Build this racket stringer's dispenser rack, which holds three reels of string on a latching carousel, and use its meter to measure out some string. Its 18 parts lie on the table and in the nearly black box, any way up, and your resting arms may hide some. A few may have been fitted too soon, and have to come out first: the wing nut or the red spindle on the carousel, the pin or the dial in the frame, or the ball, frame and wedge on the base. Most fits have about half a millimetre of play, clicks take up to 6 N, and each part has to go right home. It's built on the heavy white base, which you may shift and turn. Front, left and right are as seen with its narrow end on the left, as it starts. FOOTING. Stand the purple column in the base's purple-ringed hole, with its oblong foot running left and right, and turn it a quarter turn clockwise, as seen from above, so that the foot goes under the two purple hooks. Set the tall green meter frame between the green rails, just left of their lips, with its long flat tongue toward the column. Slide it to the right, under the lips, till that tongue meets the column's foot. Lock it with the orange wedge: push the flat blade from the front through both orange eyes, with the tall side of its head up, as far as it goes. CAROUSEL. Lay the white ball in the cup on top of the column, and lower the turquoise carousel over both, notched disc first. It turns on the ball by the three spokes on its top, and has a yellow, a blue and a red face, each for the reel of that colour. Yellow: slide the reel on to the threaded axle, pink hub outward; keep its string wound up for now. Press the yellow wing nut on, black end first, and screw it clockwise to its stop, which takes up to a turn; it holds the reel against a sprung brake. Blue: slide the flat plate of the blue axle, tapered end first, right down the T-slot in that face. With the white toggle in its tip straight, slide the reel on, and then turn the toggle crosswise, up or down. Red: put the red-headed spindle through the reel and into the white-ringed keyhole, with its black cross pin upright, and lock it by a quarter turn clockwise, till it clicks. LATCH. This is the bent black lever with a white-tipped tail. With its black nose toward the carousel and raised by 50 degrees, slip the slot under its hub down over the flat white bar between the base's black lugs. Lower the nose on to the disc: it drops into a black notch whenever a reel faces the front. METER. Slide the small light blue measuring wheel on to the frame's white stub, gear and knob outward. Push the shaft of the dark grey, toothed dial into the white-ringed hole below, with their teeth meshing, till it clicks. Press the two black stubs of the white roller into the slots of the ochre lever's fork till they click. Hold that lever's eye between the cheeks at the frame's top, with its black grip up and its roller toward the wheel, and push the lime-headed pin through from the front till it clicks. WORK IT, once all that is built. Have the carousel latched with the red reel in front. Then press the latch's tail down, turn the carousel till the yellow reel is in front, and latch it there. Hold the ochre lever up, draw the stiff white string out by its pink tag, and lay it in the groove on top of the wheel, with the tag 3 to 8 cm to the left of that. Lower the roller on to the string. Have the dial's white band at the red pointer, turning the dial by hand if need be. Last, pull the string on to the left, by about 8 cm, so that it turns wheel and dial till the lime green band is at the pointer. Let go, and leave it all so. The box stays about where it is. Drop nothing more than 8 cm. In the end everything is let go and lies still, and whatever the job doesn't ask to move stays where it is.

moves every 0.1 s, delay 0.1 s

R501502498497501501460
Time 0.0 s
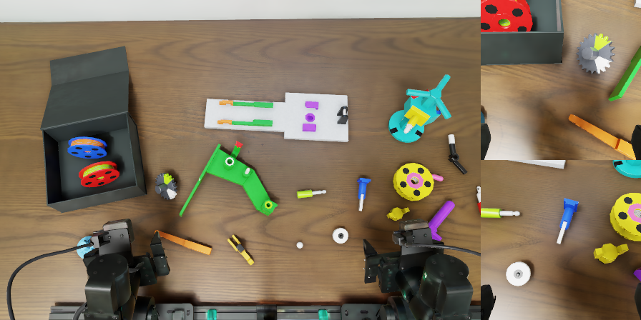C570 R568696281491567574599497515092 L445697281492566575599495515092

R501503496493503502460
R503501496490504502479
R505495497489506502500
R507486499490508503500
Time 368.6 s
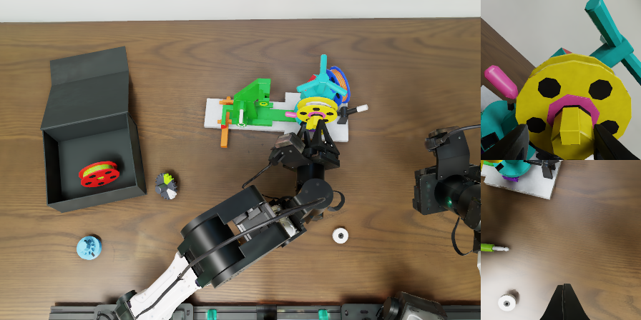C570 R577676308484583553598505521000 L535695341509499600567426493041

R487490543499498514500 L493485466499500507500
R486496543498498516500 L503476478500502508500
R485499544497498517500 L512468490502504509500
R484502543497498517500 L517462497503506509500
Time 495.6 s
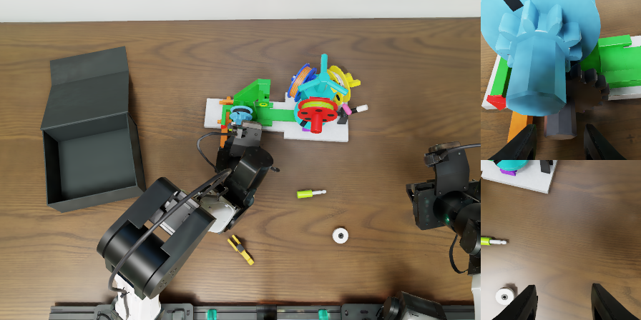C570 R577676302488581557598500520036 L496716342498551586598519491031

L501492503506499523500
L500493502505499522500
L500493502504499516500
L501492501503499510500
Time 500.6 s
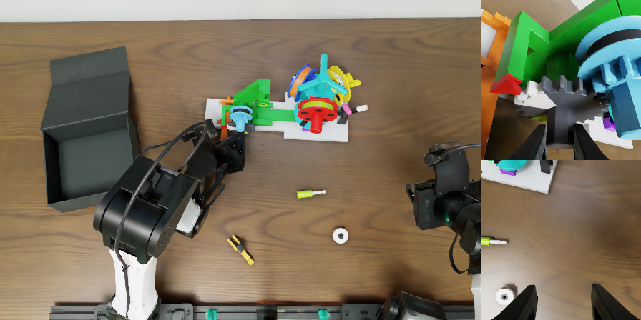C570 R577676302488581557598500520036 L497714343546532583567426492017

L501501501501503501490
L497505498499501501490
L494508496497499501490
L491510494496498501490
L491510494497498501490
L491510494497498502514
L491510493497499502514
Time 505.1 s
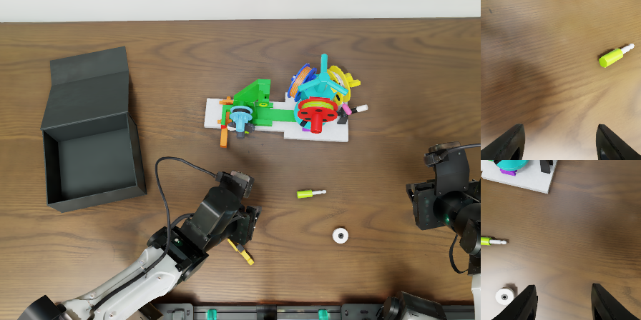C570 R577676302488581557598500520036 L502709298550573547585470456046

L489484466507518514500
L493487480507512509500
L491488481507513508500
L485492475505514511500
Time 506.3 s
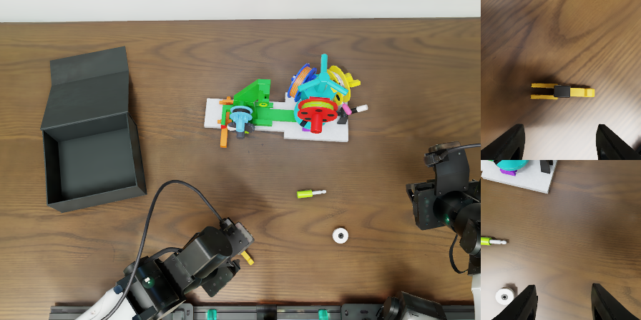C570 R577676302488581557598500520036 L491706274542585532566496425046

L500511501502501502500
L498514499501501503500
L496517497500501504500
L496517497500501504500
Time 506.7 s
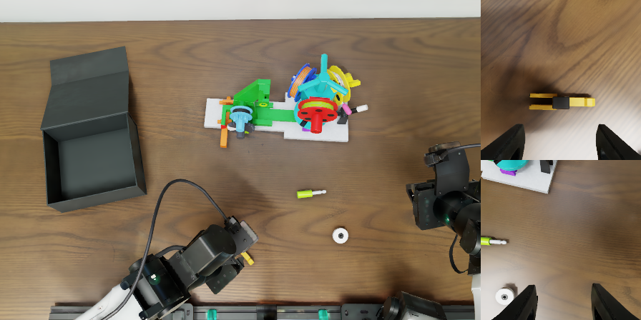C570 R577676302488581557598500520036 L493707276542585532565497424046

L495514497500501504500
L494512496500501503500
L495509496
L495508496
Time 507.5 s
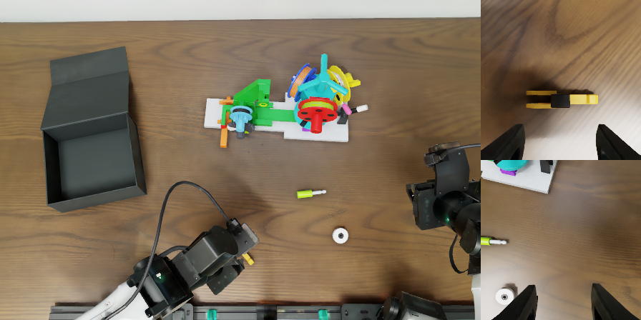C570 R577676302488581557598500520036 L493711275541586531564497423046

hold
hold
hold
hold
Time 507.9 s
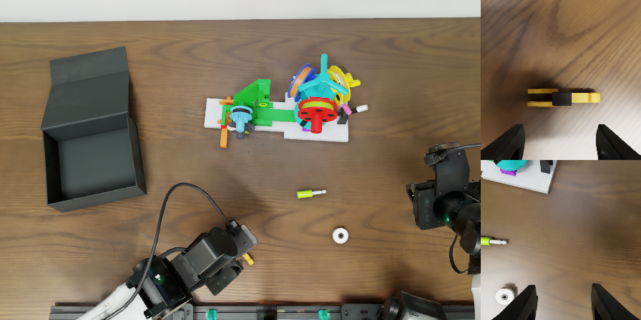C570 R577676302488581557598500520036 L492711275541586532564498423046

L503508502500499501500
L506514505500499502500
L506517505500499503500
L501514503499499503500
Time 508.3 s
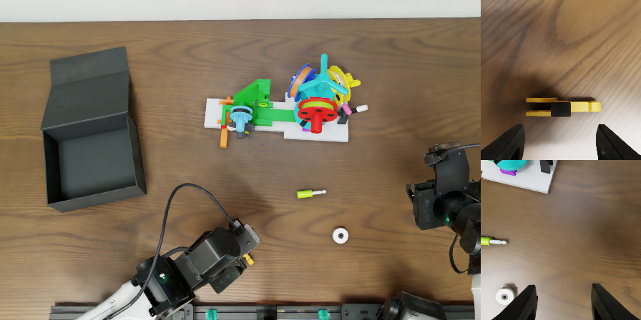C570 R577676302488581557598500520036 L494713276541585533563500423046

L501510503
L503508504
L502510504
L500508503
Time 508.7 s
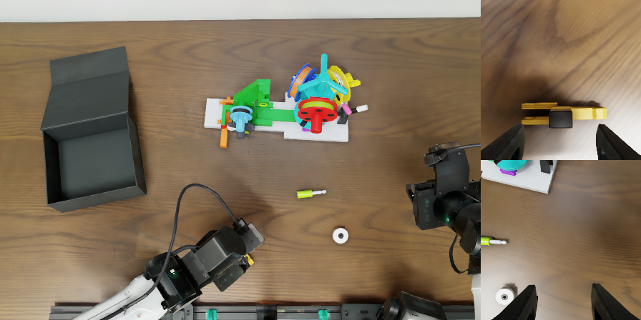C570 R577676302488581557598500520036 L495716277539586533563501422046

L500507503
L502507503
L502509503
L501509503
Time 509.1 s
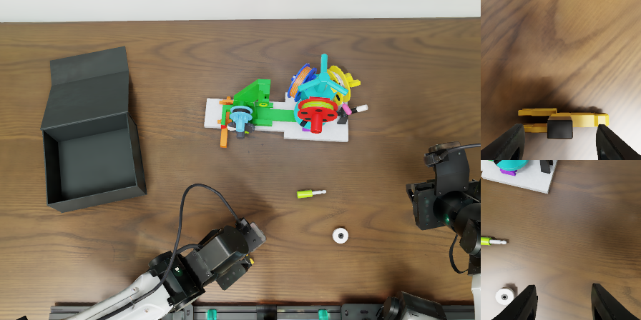C570 R577676302488581557598500520036 L496718278539586533563501422046

L499507502
L499504502
L499502502
L500501502
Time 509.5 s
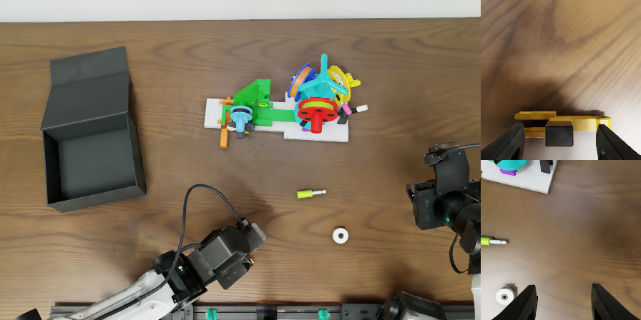C570 R577676302488581557598500520036 L497720278539586532563501422046

L500501501
hold
hold
hold
L500500501499499500460
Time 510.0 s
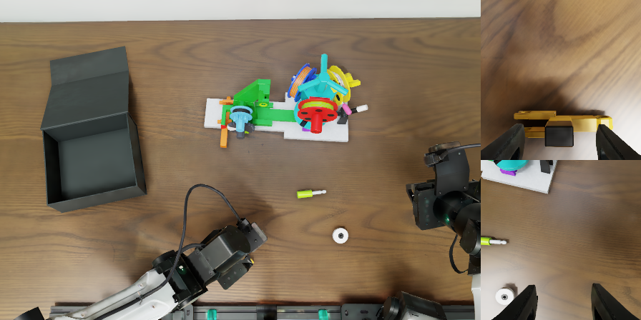C570 R577676302488581557598500520036 L496720278539587532563501422046

L500500501500499500460
L501499502500499500477
L500499501500499500485
L501499501500499500485
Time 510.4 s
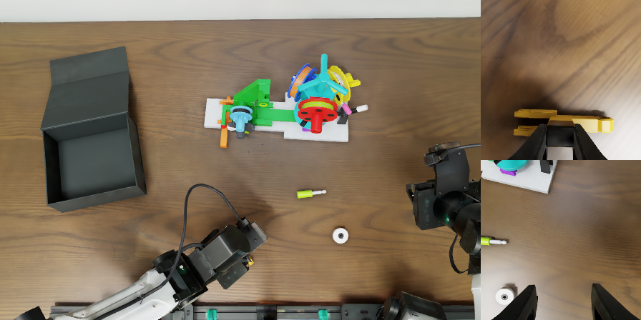C570 R577676302488581557598500520036 L496721278538587532563501423016

L501499501500499500485
hold
hold
hold
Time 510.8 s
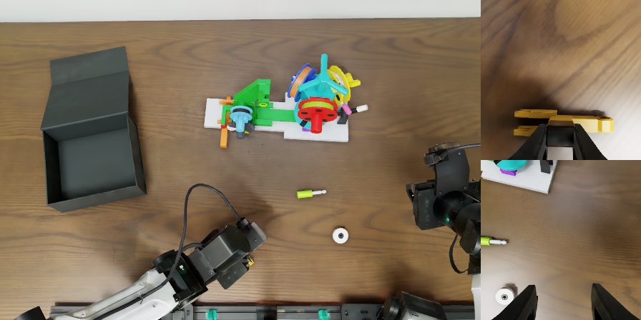C570 R577676302488581557598500520036 L496721278538587532564500423016

hold
hold
hold
R495504498498500501528 L504484503502500498490
R490509497496499502528 L507470506503500496490
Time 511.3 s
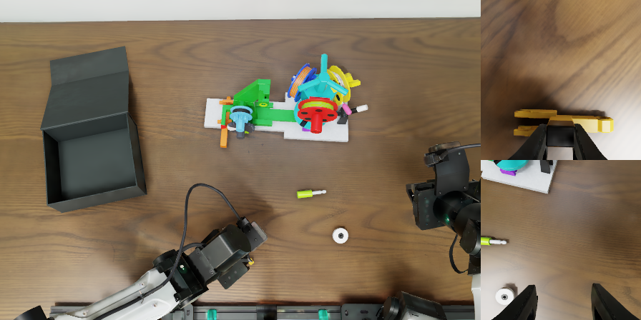C570 R577676302488581557598500520043 L496721278538587532564500423016

R488512496494499502513 L512459508504500493490
R484521493489498503500 L507452514505497491490
R480529490485499503500 L496454515503495493490
R480530489485499502500 L490459515502494495490
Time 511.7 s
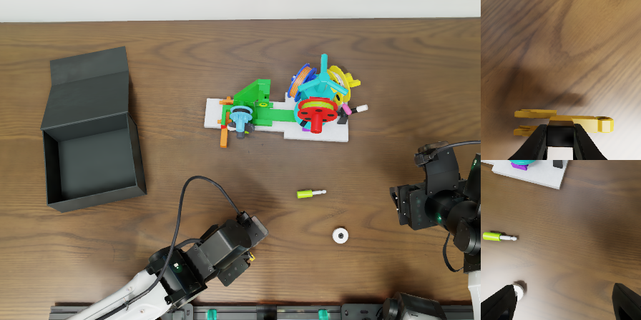C570 R573679301484584552597504524063 L496711280538586534566501425016

R480530486485500501500 L486463516503493495490
R481531484484501499500 L481465517503491495490
R479531483483501499500 L475466517503490495490
R487524487487502498500 L485473512503495495490
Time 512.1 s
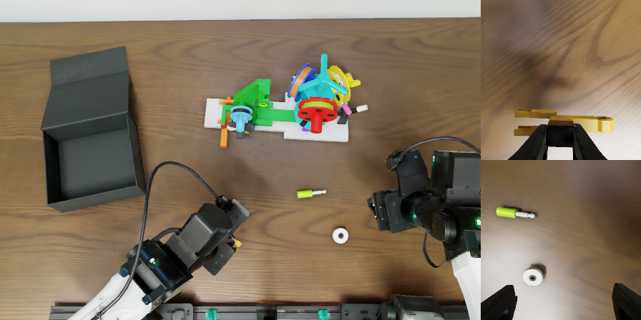C570 R564688298481591536596509528063 L487702285532586540576501435016

R488524486487502497500 L484476511503496495490
R486527483485501495500 L478478511501495496490
R484531480483500494500 L472476513502492497490
R486533478483500491500 L473474514503493497490
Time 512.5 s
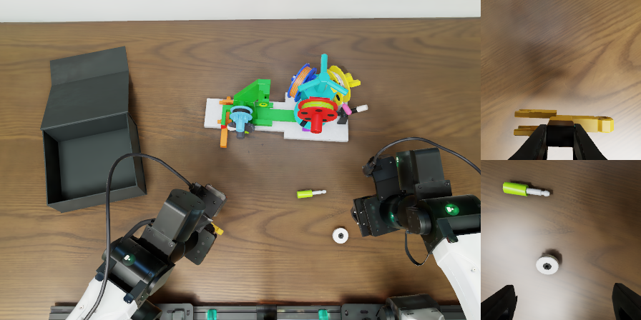C570 R558696294482596522595511529063 L478697290527586544584501446016

R487532478485500489500 L472475513503494497490
R489531478486500488500 L472476512503494497490
R495532485491502491500 L472476511504495497490
R500533492495503493500 L472475512504495496490
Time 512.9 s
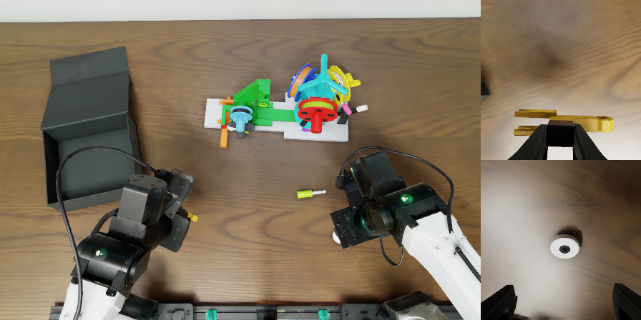C570 R552706288490599505594507532063 L465691294519586547592501461016

R502532494497503495500 L474475511504495497490
R503522494497502496500 L475474511504496497490
R503512495498501497500 L477475510505497497490
R503505497 L480477510505498497490
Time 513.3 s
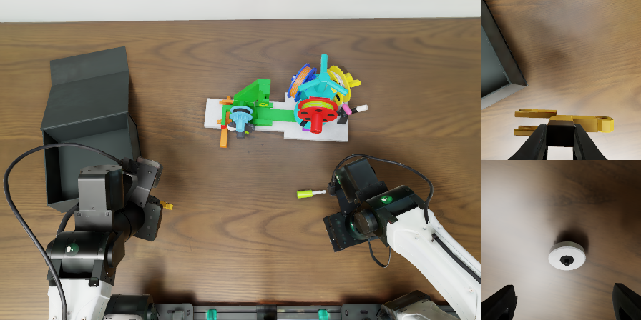C570 R552714287494600502595505530063 L453685297513586550597501474016

R503504497 L486479509505499498490
R503504496 L494484506505502498490
R503504497 L495486504505502498490
R502503498 L495488503504501497490
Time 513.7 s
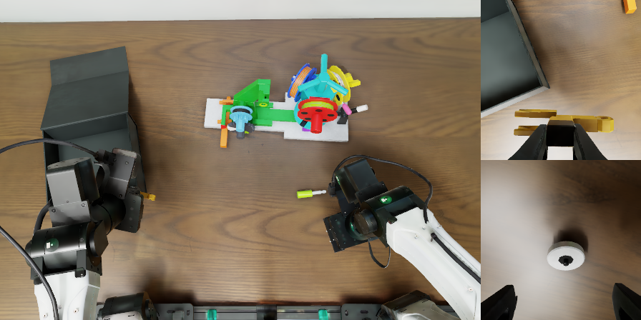C570 R552714286494600502595505530063 L446682300509585553598502480016

R501502499 L495488504504501498490
L497488504504501498490
L498489504504502498490
L497489504504501498490
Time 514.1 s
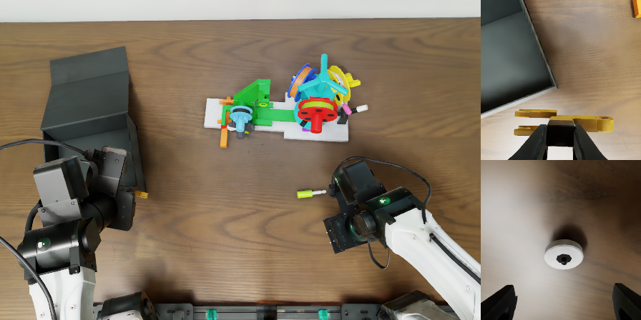C570 R553715286496600502595504530063 L442680300507584553599502484016

L497489503504501498490
L498489503504502498490
L501489503504503498490
L504490503504503498490
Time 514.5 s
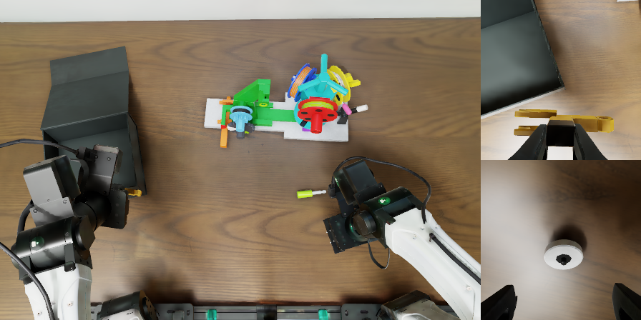C570 R553715286496600502595504530063 L439680301506584554599502487016

L505491502504504498490
L505491502504503498490
L505491502504503498490
L505491502504503498490
L505492501503503498490
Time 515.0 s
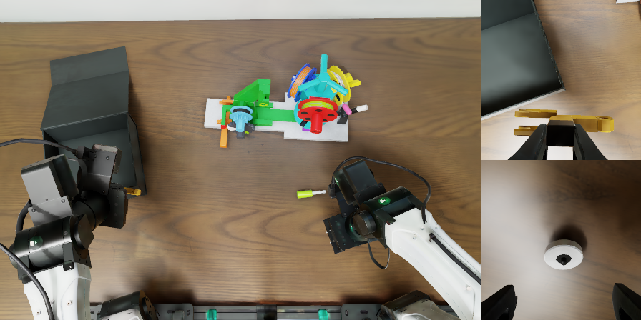C570 R553715286496600502595504530063 L439679301507584554599501486016

L504494501503502499490
L502496500
hold
hold
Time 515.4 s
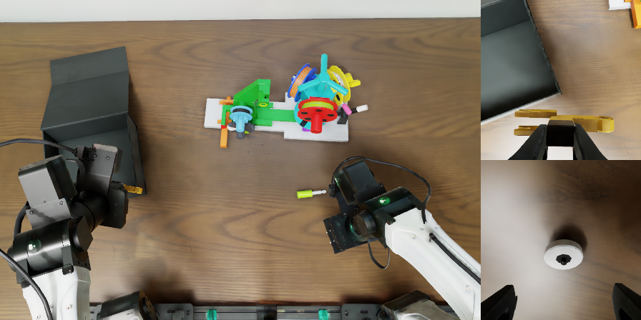C570 R553715286496600502595504530063 L440677301509582556599501484016

hold
hold
R500509500500502502500
R500516500500504504500
R500519497498506505500
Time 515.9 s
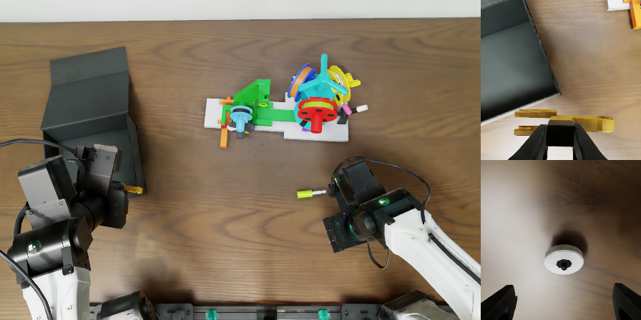C570 R552716286495600503595504530063 L441677301509582557599501484016

R500512496498505505500
R499509498498503504500
R498508499499502503500
R498509500
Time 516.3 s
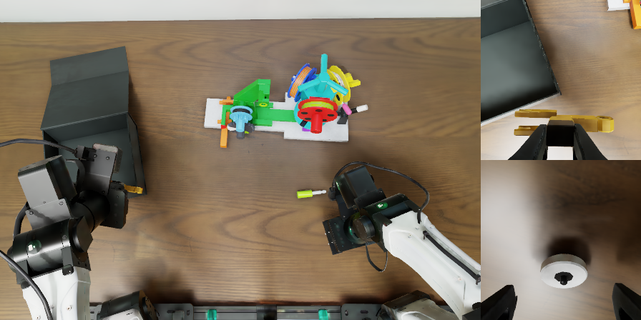C570 R552721286493600503596506527063 L441677301509582557599501484016

R499506499
R499505499
R498506500
R498508499
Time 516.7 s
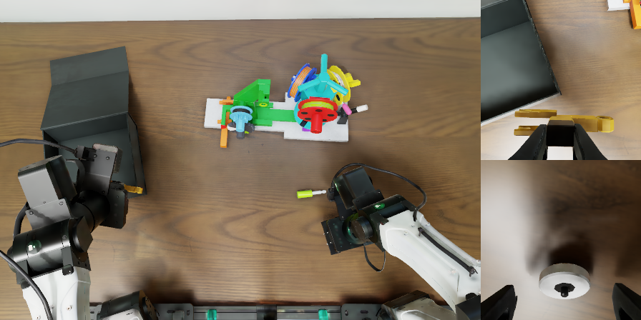C570 R552724286492600503596507526063 L441677301509582557599501484016

R499507499
R499504498
hold
hold
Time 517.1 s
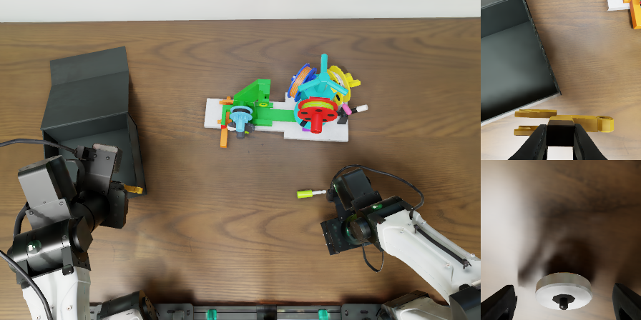C570 R552726286492600503596507526063 L441677301509582557599501484016

hold
R499500500500501501460
R499500500500500501460
R499500500500500501460
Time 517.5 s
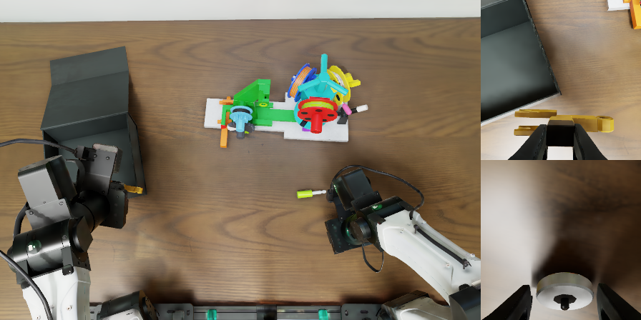C570 R552726286492600503596507525043 L441677301509582557599501484016

R500500500500500500468
R500500500500500500468
R500500501500500500468
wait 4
R497486507503500501490 L504495494501501501490
R495472513505500502490 L508489488502503503490
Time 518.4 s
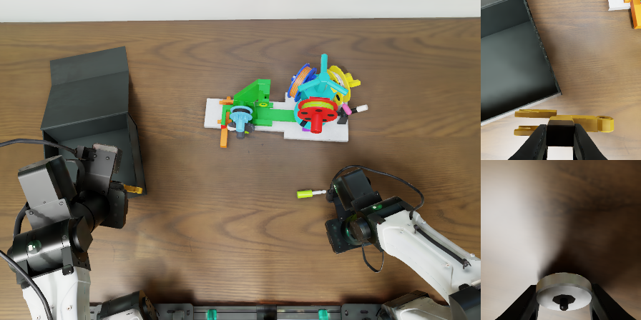C570 R552726286491600502596508525033 L440677301508582557599501484016

R492463520508500503490 L510486485503503503490
R483456524509498506490 L515496485502507504490
R478454518506497508490 L520506484501510504490
R476456513504496509490 L522515482498512504490
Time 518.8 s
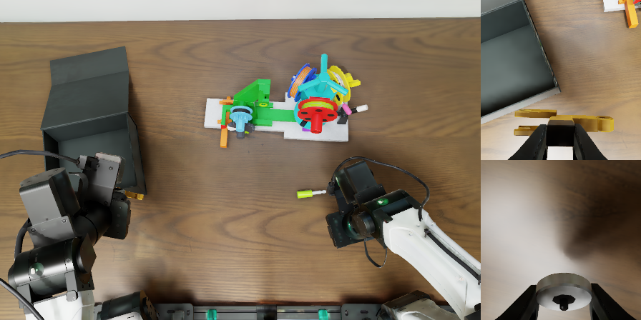C570 R550717288489599504596509526033 L443674297507579561598505481016

R468459515501496512490 L522521484499513504490
R462463517498496515490 L521520490501514505490
R460468516496496515490 L519517493503514506490
R459470514495495516490 L518515496504514506490
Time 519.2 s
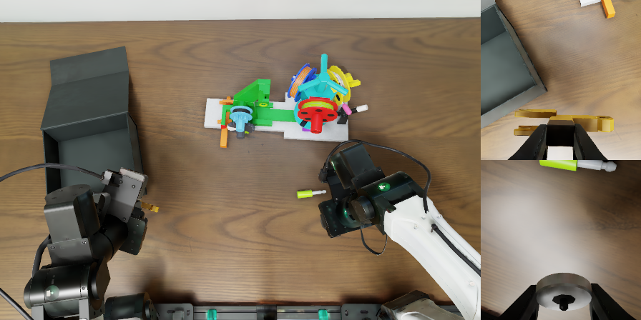C570 R542707292479598501594519529033 L450677293512577562594511469016

R459469513495495517490 L517516496504513506490
R457467515496495518490 L518517496504514506490
R468474510498496514490 L512515497502510505490
R469473509497496514490 L513514498502510505490
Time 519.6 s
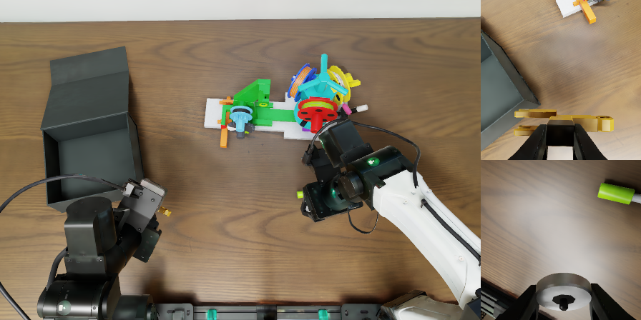C570 R531700296465594495589534531033 L456679292517573567589518457016

R467470510496495514490 L515513499503511505490
R461465515496495517490 L518514498504513505490
R470472510498495513490 L512512497502509504490
R471471509497495514490 L514511498503510505490
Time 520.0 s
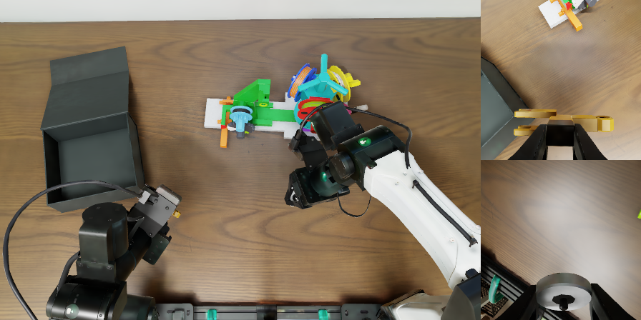C570 R523694299456589489584545531033 L460681293521570569583524450016

R469468510496495516490 L519510499505512505490
R467466514496495517490 L520511499505513505490
R468462516496495519490 L521509498505512505490
R470460518495496519490 L523505499506513505490
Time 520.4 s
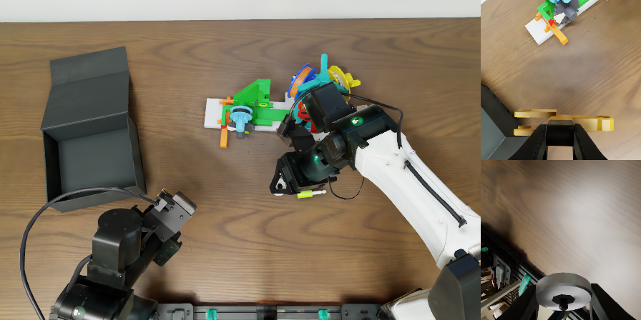C570 R514686303444581482576558529033 L467681293529565570575530441016

R473462518496496519490 L521504499506512505490
R473460519496496520490 L521503499506512504490
R473458519496496520490 L524503499506512504490
R474459518496496520490 L524502499506512504490
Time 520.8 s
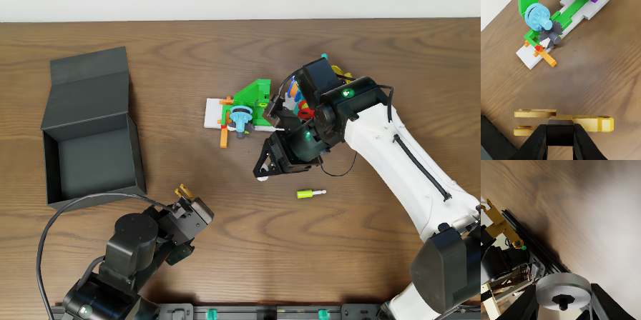C570 R506677308433570474565572526033 L475679293538559572565538434016

R475458518497496521490 L525500499506513504490
R476456518497496523490 L526498499507514504490
R480460516498497520490 L524499498506513504490
R489475502499497517490 L527497498507515504490
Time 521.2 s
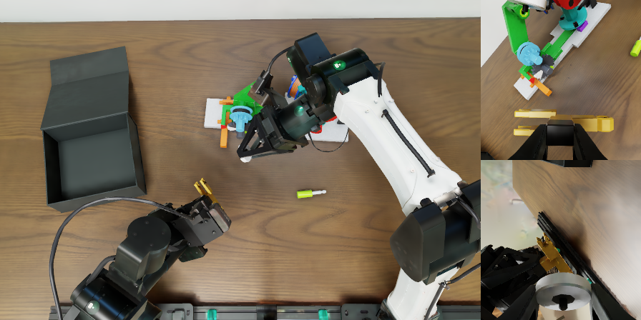C570 R499668313425558468553582523033 L482676294547552572557544431016

R497488491500498513490 L530495498508516504490
R501494488500498510490 L525498498507513503490
R502489491502499507490 L523498497506513503490
R502481495505499507490 L522497497506512502490
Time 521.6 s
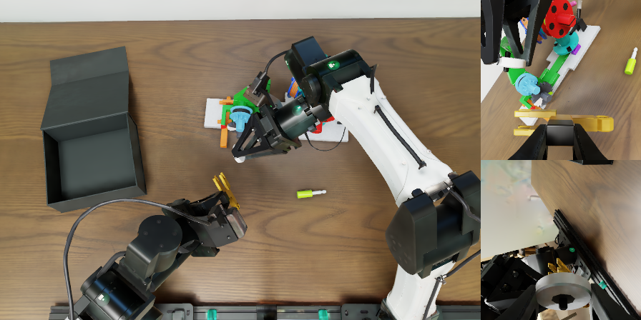C570 R496668313420547464544588518033 L491671295556545570547552429016

R502480496505500506490 L522498497505513503490
R502482496505500505490 L520498496505512502490
R502484496504500504490 L515500495503509502490
R502486497503500503490 L513499497503508501490
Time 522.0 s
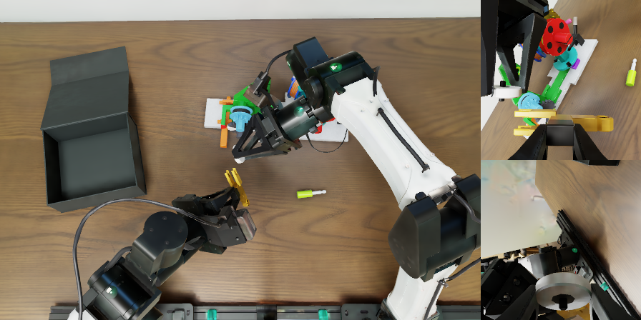C570 R496666312418546465541589520033 L495669296561541568541558429016

R501492499502500502490 L512501500502508501490
R501498500 L512501502502508501490
L511502502502507502490
L510501503502506501490
